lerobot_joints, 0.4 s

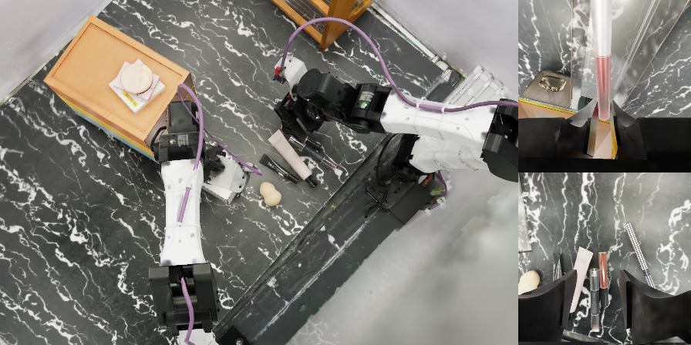R joints 23 63 34 -20 1 16, 253 -195 81, 62 23 -75, 16 -97 -16, 56. L joints -40 119 101 -67 6 112, 344 28 88, 2 -14 -99, -45 88 -13, 14. Camera 46 119 1264, 14 -15 -98, -71 -70 0
{"right_j1.pos": 22.6, "right_j2.pos": 62.5, "right_j3.pos": 33.6, "right_j4.pos": -20.2, "right_j5.pos": 0.7, "right_j6.pos": 16.3, "right_grip.pos": 62, "left_j1.pos": -40.4, "left_j2.pos": 118.7, "left_j3.pos": 101.3, "left_j4.pos": -66.7, "left_j5.pos": 5.8, "left_j6.pos": 112.2, "left_grip.pos": 16}

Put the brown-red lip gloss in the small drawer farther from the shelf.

{"right_j1.pos": 22.6, "right_j2.pos": 63.1, "right_j3.pos": 33.1, "right_j4.pos": -19.8, "right_j5.pos": -1.3, "right_j6.pos": 15.3, "right_grip.pos": 62, "left_j1.pos": -40.4, "left_j2.pos": 120.4, "left_j3.pos": 97.8, "left_j4.pos": -60.6, "left_j5.pos": 7.3, "left_j6.pos": 112.5, "left_grip.pos": 0}
